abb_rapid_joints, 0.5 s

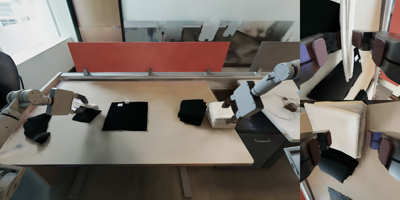R joints 159 -68 64 60 -147 95 98, 737 -494 128, 44 -1 -90, -90 2 -44, 95. L joints -125 -71 102 -75 -36 59 -76, 879 483 95, 71 -26 -66, 62 -22 75, 17. Torso joints 260. Base. Camera 56 2 766, 79 0 -61, 0 -100 0
T_ROB_R: MoveAbsJ [158.7,-67.8,64.2,59.8,-147.5,94.6,98.2], vmax, fine, tool0;
T_ROB_R: g_MoveTo 95.3;
T_ROB_L: MoveAbsJ [-125.3,-70.6,102.5,-74.7,-36.3,58.7,-76.4], vmax, fine, tool0;
T_ROB_L: g_MoveTo 16.6;
Set_torso [260.0];
Set_base [0.0,0.0,0.0];

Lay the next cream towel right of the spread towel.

T_ROB_R: MoveAbsJ [155.4,-67.4,64.8,58.2,-147.7,90.1,96.5], vmax, fine, tool0;
T_ROB_R: g_MoveTo 99.4;
T_ROB_L: MoveAbsJ [-122.3,-70.1,102.6,-75.0,-36.1,59.1,-76.5], vmax, fine, tool0;
Set_base [0.0,0.0,0.1];
